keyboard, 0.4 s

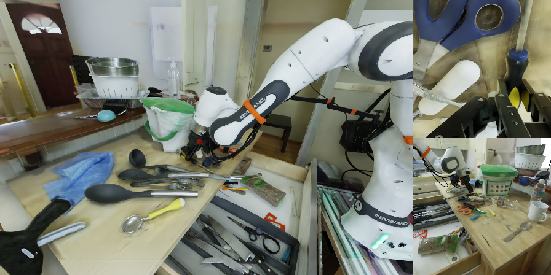R -60 420 638, -29 93 22, -61 0 -79, 22. Camera 440, 2 44 90, 100 -5 0

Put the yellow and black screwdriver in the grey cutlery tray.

> d1 r19 x22
